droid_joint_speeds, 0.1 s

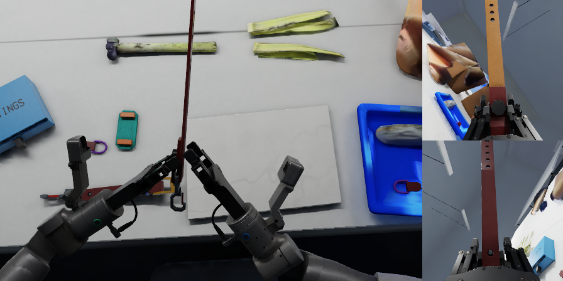R joints 33 39 -81 -106 114 -41 23, 435 26 251, 73 57 38, 51 -8 -86, 38. L joints -20 55 49 -100 -115 11 -42, 425 58 243, 42 -85 32, -51 7 86, 26. Camera 279 3 850, 28 -2 -96, -6 -100 0

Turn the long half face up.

[0.05, -0.06, 0.01, 0.05, 0.01, 0.02, -0.04, 0.46, 0.00, 0.00, 0.00, 0.00, 0.00, 0.00, 0.00, 0.80]
